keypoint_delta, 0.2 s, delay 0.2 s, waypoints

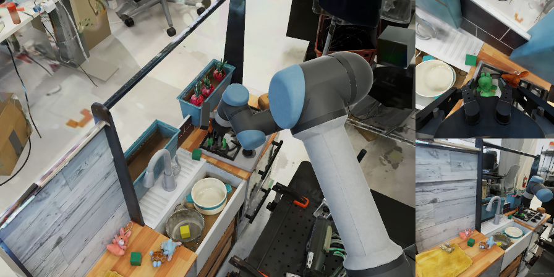R 24 1096 937, -22 95 21, 5 -20 98, 58. Camera 1269, 0 76 65, 100 0 0

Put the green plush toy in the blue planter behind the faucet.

R499503498500501495500500504
